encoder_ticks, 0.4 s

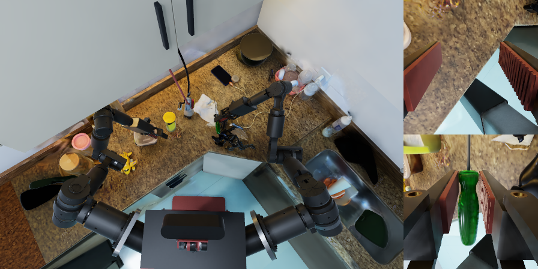R joints -53 87 119 -93 49 123 24, 480 -99 172, -7 62 -78, 5 -78 -62, 20. L joints 37 87 -88 -114 -57 128 -65, 372 193 198, 3 -45 -89, -18 -88 43, 57. Camera -2 -18 1294, 33 0 -94, 2 -100 0
1445,3038,3402,989,2608,3445,2316,20,2467,3038,1043,748,1398,3504,1309,57

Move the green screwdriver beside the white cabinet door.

1350,3159,3400,897,2693,3360,2327,0,2455,3149,1086,767,1501,3387,1178,57
